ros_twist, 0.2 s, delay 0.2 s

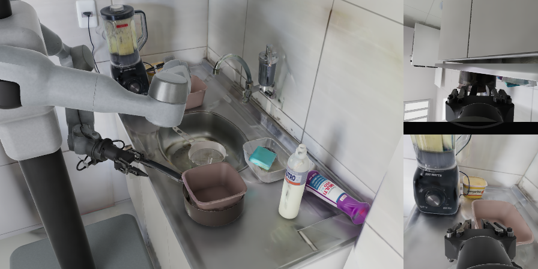R 511 242 113, 16 79 -59, 98 -6 17, 26. L 301 -148 46, 60 -79 -10, 79 61 -9, 47. Camera 112 -1018 838, 32 74 -59, 92 -40 0

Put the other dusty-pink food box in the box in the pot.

right_twist: {linear: {x: 0.008, y: 0.032, z: -0.003}, angular: {x: 0.01, y: 0.02, z: 0.06}}
right_gripper: {position: 0.027}
left_twist: {linear: {x: 0.000, y: 0.000, z: 0.000}, angular: {x: 0.00, y: 0.00, z: 0.00}}
left_gripper: {position: 0.048}
